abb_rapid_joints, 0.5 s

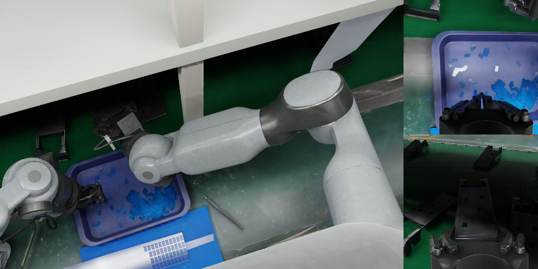R joints 2 74 -80 83 98 4 48, 571 108 68, 71 30 -64, 37 -93 -3, 77. L joints -6 -31 72 -106 -139 32 -46, 345 170 69, 1 -24 -97, 1 -97 24, 6. Camera 117 -10 1092, 30 -9 -95, -30 -95 0
T_ROB_R: MoveAbsJ [1.7,74.0,-79.5,83.2,97.9,4.2,47.9], vmax, fine, tool0;
T_ROB_R: g_MoveTo 76.7;
T_ROB_L: MoveAbsJ [-6.4,-31.3,72.4,-106.4,-138.9,32.0,-46.3], vmax, fine, tool0;
T_ROB_L: g_MoveTo 6.1;

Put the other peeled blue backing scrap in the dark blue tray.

T_ROB_R: MoveAbsJ [-3.4,77.7,-79.5,73.2,94.2,4.3,43.6], vmax, fine, tool0;
T_ROB_R: g_MoveTo 55.4;
T_ROB_L: MoveAbsJ [-5.6,-36.8,77.4,-99.1,-135.4,30.2,-41.5], vmax, fine, tool0;
T_ROB_L: g_MoveTo 3.8;
